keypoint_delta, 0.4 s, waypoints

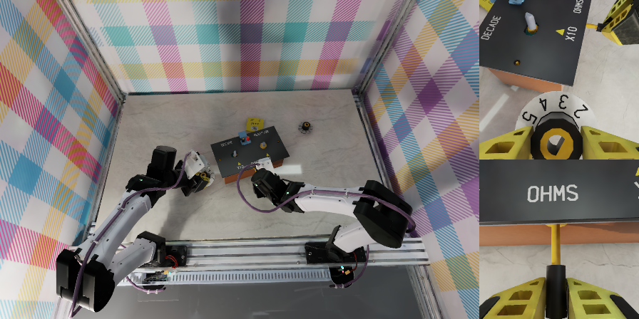R 71 888 418, -25 70 66, 94 3 33, 13. L -129 802 393, 62 67 42, 55 1 -83, 32. Camera 959, -1 87 49, 100 1 0

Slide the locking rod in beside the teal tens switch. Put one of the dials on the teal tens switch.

R494499516513501505487500496 L500500500482500526518500474
